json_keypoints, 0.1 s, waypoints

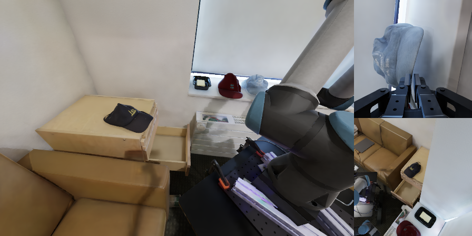R 373 -580 94, 70 -68 -22, -26 5 -96, 5. Camera 73 411 500, 62 -45 -64, -55 -83 5
{"arm": {"points": [289.8, -497.6, 120.9, 376.5, -580.2, 106.4, 370.0, -579.0, 82.2]}}

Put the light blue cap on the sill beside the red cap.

{"arm": {"points": [291.0, -496.1, 114.6, 380.2, -579.3, 108.9, 368.2, -576.5, 64.7]}}
